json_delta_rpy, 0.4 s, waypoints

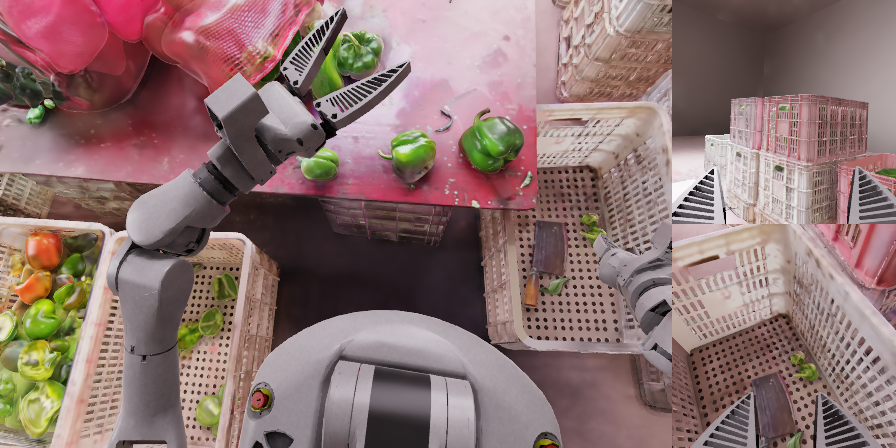R 520 -371 -30, 55 -18 -82, -32 -95 -1, 50. L 624 87 361, 74 -66 11, -67 -74 5, 108. Camera 269 19 772, 28 17 -94, 15 -98 -13

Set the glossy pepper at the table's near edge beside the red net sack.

{"right": {"position": {"x": -1.6, "y": -2.8, "z": 10.5}, "rotation": {"roll": -0.9, "pitch": -0.4, "yaw": 0.8}, "grip": 0.42}, "left": {"position": {"x": 0.0, "y": -0.1, "z": 0.2}, "rotation": {"roll": 0.0, "pitch": -0.1, "yaw": 0.0}, "grip": 0.92}}
